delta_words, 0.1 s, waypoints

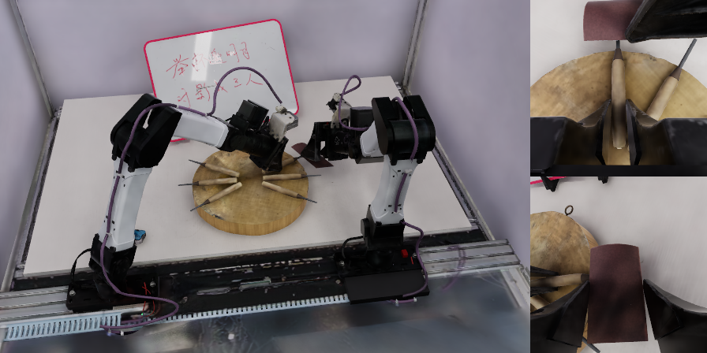R 132 971 1117, -61 42 67, 79 36 50, 66. L 32 977 1069, 63 64 43, 57 -1 -82, 15. Camera 1041, 0 69 72, 100 0 0

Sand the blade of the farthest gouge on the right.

R left 3 up 6 away 2 tipaway 1 tipleft 1 close 20 L left 12 down 25 near 12 tipnear 4 tipleft 4 close 15
